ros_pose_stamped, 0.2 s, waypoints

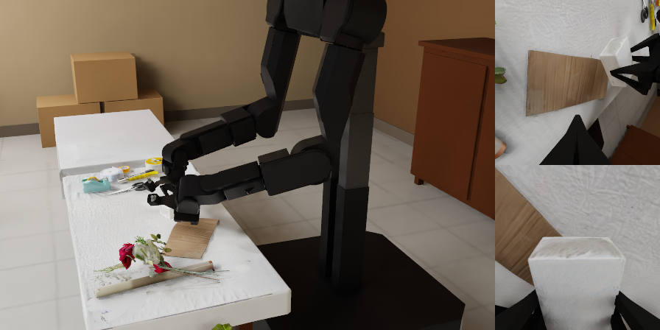R 488 -177 80, -1 5 -100, 33 -94 -5, 58. L 503 9 131, -3 -69 -73, -26 -70 67, 0. Base. Camera 763 1398 795, -29 -89 -34, -95 30 0
right_pose: {position: {x: 0.4885, y: -0.1768, z: 0.0798}, orientation: {x: -0.985, y: -0.168, z: 0.002, w: 0.025}}
right_gripper: {position: 0.0578}
left_pose: {position: {x: 0.5028, y: 0.0088, z: 0.1313}, orientation: {x: 0.921, y: -0.126, z: 0.035, w: 0.368}}
left_gripper: {position: 0.0000}
base: {forward: 0.0000, left: 0.0000, turn_left: 0.000}

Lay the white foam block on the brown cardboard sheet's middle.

right_pose: {position: {x: 0.4842, y: -0.1643, z: 0.0792}, orientation: {x: -0.995, y: -0.100, z: 0.000, w: 0.025}}
right_gripper: {position: 0.0507}
left_pose: {position: {x: 0.5028, y: 0.0086, z: 0.1312}, orientation: {x: 0.921, y: -0.126, z: 0.035, w: 0.368}}
